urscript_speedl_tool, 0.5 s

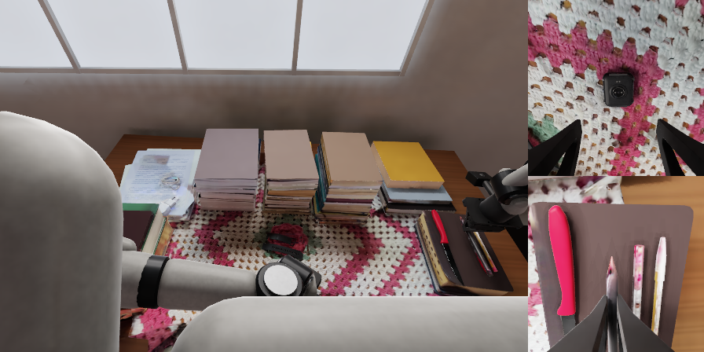R 519 562 364, 2 99 17, 99 -1 -12, 7. L 62 594 192, 0 100 0, -58 0 -81, 61. Base. Camera 672, 0 72 69, 100 0 0

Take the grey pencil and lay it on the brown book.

speedl(in_tool([0.001, -0.002, 0.055, 0.00, 0.01, 0.00]), a=5) # right
rq_move(255) # right
speedl(in_tool([0.001, 0.000, 0.000, 0.00, 0.00, 0.00]), a=5) # left
rq_move(79) # left
set_base([0.000, 0.000, 0.000])
